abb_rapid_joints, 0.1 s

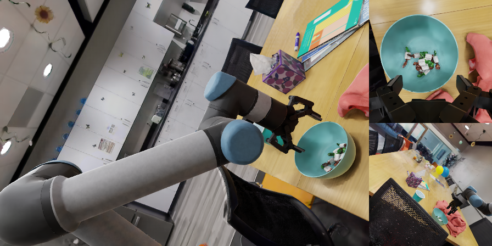R joints -216 -74 120 -136 -90 -85, 478 -183 136, 0 0 -100, 75 -66 0, 85. Camera 74 -546 568, 57 79 -21, 23 -40 -89
MoveAbsJ [-216.1,-73.5,119.6,-136.2,-90.0,-84.5], vmax, fine, tool0;
g_MoveTo 84.7;

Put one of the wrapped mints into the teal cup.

MoveAbsJ [-216.0,-73.0,119.6,-135.9,-89.6,-83.9], vmax, fine, tool0;
g_MoveTo 44.6;
